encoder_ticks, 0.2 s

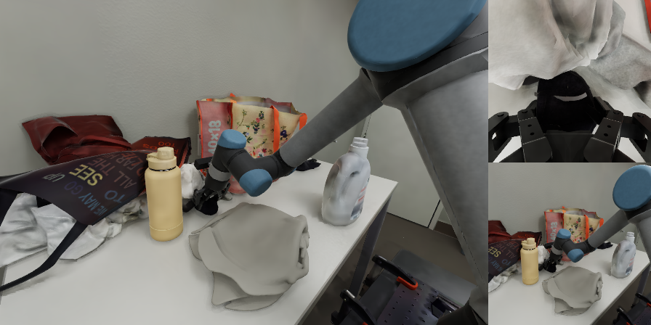R joints -174 -56 105 -163 -89 -1, 674 207 30, 42 5 -91, 13 -99 0, 58. Camera 116 493 400, 74 -59 -31, -60 -80 7
67,1407,3237,190,1031,2032,58

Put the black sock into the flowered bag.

66,1373,3275,186,1031,2031,18
